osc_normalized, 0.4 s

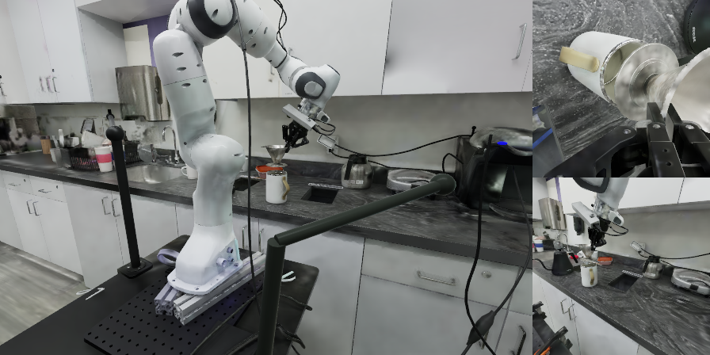R 420 -79 237, 7 51 -86, 13 85 52, 8. Camera -553 -419 389, 88 39 -26, 41 -91 0

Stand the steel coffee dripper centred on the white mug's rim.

[0.003, 0.006, -0.074, -0.013, -0.002, 0.003, 1.00]
